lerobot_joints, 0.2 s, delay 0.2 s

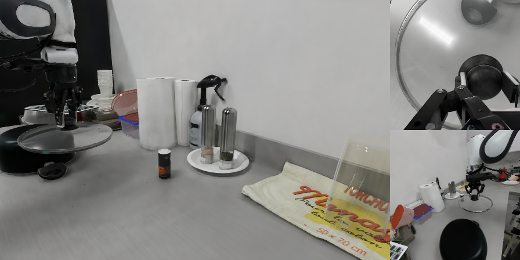R joints 30 8 -15 -136 3 143 71, 483 135 196, -2 2 -100, 84 54 -1, 47. Camera 268 -605 399, 67 68 -31, 71 -70 2
{"j1.pos": 29.9, "j2.pos": 8.1, "j3.pos": -14.8, "j4.pos": -136.3, "j5.pos": 3.0, "j6.pos": 143.4, "j7.pos": 70.9, "grip.pos": 53}

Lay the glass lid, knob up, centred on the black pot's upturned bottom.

{"j1.pos": 35.4, "j2.pos": 9.2, "j3.pos": -11.3, "j4.pos": -133.4, "j5.pos": -0.1, "j6.pos": 142.0, "j7.pos": 83.2, "grip.pos": 7}
